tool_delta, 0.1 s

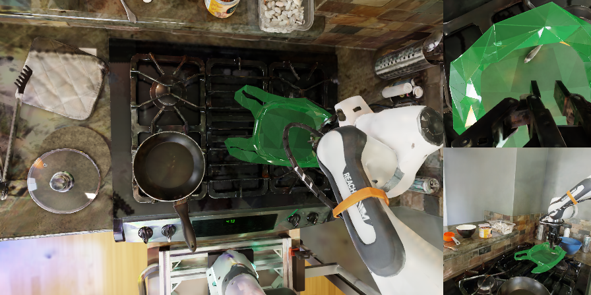R 433 653 18, 0 100 -3, -41 -3 -91, 23. Camera 770, 21 98 -1, 98 -21 0

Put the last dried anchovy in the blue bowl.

R518487519503499497501
